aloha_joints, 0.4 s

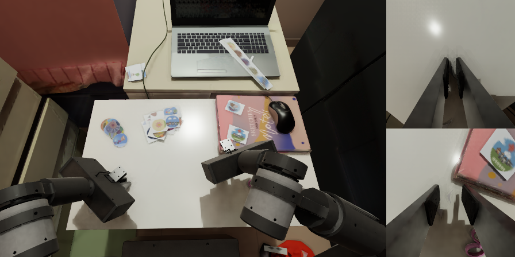R joints 153 -95 30 79 40 -101 -135, 464 -143 43, 29 10 -95, 34 -94 0, 31. L joints -119 -94 147 -107 -19 110 -24, 404 147 15, 20 -18 -96, -68 -74 -1, 9. Camera 313 -39 599, 41 -3 -91, -2 -100 2
[-2.083, -1.642, 2.561, -1.860, -0.333, 1.920, -0.412, 0.10, 2.664, -1.654, 0.530, 1.387, 0.703, -1.755, -2.352, 0.36]

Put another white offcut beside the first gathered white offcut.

[-2.135, -1.667, 2.538, -1.885, -0.373, 1.992, -0.431, 0.00, 2.664, -1.654, 0.530, 1.387, 0.703, -1.755, -2.352, 0.35]
